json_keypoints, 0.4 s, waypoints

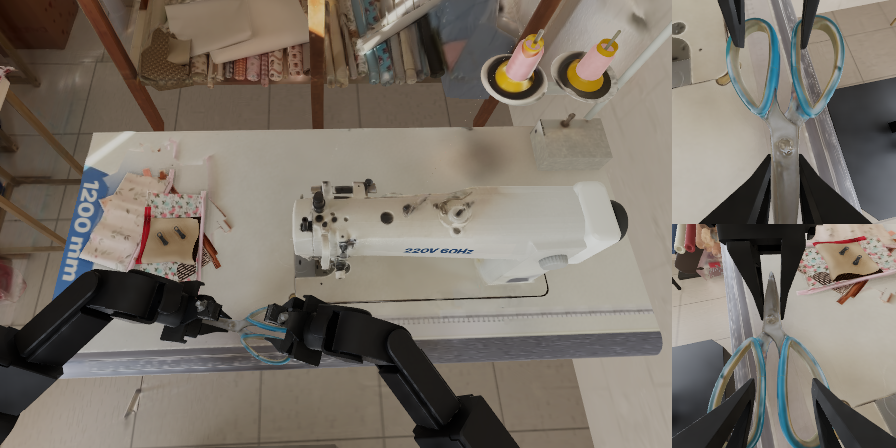R 551 -119 86, 19 77 -61, 97 -24 1, 44. L 561 -22 60, -13 -65 -75, -98 20 -1, 19. Base. Camera 424 -201 827, 40 -3 -92, -2 -100 3
{"right": {"points": [527.7, -211.2, 159.3, 519.8, -111.4, 85.7, 582.0, -126.6, 86.2]}, "left": {"points": [576.4, 56.6, 149.9, 542.1, -17.9, 60.2, 580.3, -25.6, 60.5]}, "base": [0.0, 0.0, 0.000]}

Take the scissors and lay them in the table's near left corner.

{"right": {"points": [497.4, -234.5, 170.4, 522.1, -131.9, 104.9, 579.5, -159.1, 115.5]}, "left": {"points": [575.4, 66.7, 150.4, 551.6, -9.2, 60.0, 571.2, -13.1, 60.3]}, "base": [0.0, 0.0, -0.002]}
